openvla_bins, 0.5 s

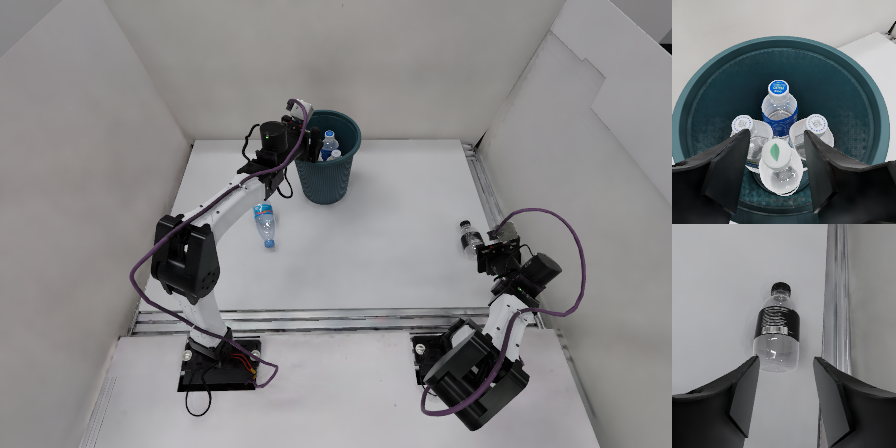R 430 70 823, -2 -60 80, 94 -28 -19, 48. L -67 -241 829, 47 -65 60, 88 41 -25, 52. Camera 854, 1 -52 -86

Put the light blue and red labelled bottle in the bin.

128 128 128 128 128 128 130 81 155 100 60 118 108 142
